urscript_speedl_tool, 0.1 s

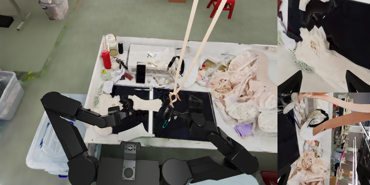R 291 756 431, 4 35 94, 3 -94 35, 99. L -119 937 456, -3 81 58, 20 57 -79, 63. Camera 1082, 2 83 55, 100 -2 0

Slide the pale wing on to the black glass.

speedl(in_tool([0.000, 0.000, 0.000, 0.00, 0.00, 0.00]), a=5) # right
rq_move(2) # right
speedl(in_tool([0.163, 0.174, 0.111, -1.05, -0.34, -0.38]), a=5) # left
rq_move(138) # left
